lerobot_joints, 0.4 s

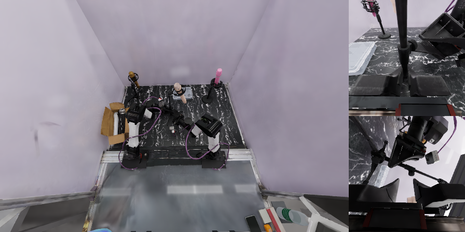R joints 45 109 28 77 -3 -114, 336 -5 129, 67 73 -9, -25 34 91, 45. L joints -16 129 56 74 74 -1, 378 29 78, 0 -100 1, -100 0 -2, 13. Camera -197 -22 977, 50 2 -87, 1 -100 -2
{"right_j1.pos": 44.5, "right_j2.pos": 109.4, "right_j3.pos": 27.7, "right_j4.pos": 77.3, "right_j5.pos": -2.6, "right_j6.pos": -114.4, "right_grip.pos": 52, "left_j1.pos": -16.3, "left_j2.pos": 128.9, "left_j3.pos": 56.5, "left_j4.pos": 74.3, "left_j5.pos": 74.4, "left_j6.pos": -0.6, "left_grip.pos": 15}

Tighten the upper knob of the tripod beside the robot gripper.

{"right_j1.pos": 44.2, "right_j2.pos": 111.1, "right_j3.pos": 30.7, "right_j4.pos": 79.7, "right_j5.pos": -4.5, "right_j6.pos": -116.5, "right_grip.pos": 53, "left_j1.pos": -16.2, "left_j2.pos": 129.5, "left_j3.pos": 54.4, "left_j4.pos": 68.6, "left_j5.pos": 76.0, "left_j6.pos": 0.0, "left_grip.pos": 0}
